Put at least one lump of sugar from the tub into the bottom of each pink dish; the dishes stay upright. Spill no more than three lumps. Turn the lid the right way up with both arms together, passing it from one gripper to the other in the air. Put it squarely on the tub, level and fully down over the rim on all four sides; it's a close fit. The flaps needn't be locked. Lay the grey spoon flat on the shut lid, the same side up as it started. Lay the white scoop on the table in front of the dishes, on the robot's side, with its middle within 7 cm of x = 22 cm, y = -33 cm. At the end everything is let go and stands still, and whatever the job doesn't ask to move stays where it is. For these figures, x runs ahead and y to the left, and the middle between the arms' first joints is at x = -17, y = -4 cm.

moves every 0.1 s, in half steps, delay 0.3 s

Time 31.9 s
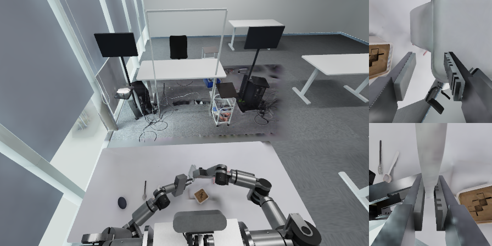C546 R519777379449584518586548517007e616725342 L513786377572550547524417551026e419766294

L452472465e463512478
L475488483e481506489
L494500496
hold
hold
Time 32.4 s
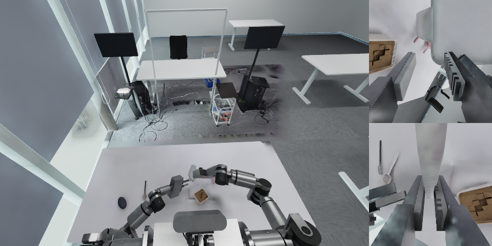C546 R519777379449584518586548517007e616725342 L506781373573550547524417551026e414768291

hold
L494508500502502504500e490500503
L474534499509508516500e476500503
L446564497520514535500e460500498
L418588496527520551500e444500497
L396602495533528562500e432496496
L376608494534532570500e422492494
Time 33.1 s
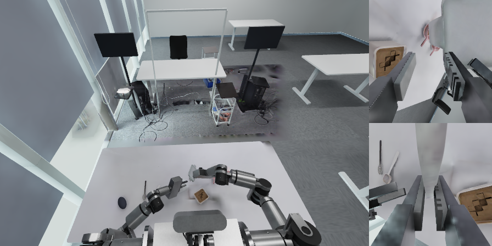C546 R519777379449584518586548517007e616725342 L502786372570554547534417545026e410768291

L360604493532536574500e418488494
L352594492530540574500e418482494
L352580490526542571500e422480494
L362564491521540567500e432478494
L382548492515534555500e444478497
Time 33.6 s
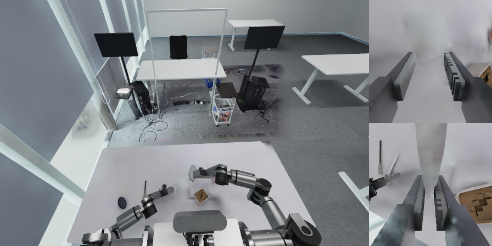C546 R519777379449584518586548517007e616725342 L471813371543575551585448503026e392766290

L410532493510526541500e458482496
L446516495505514524500e476488499
L480506499501504510500e492496502
hold
hold
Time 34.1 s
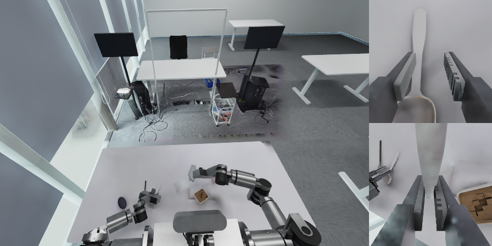C546 R519777379449584518586548517007e616725342 L441827369519582553595497470026e377761289

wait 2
R500500498496502502494e500500500
R498504494486510507494e502510496
R495510488473522515494e503522490
R493516484459534520494e505534484
R493520480447544525494e507542478
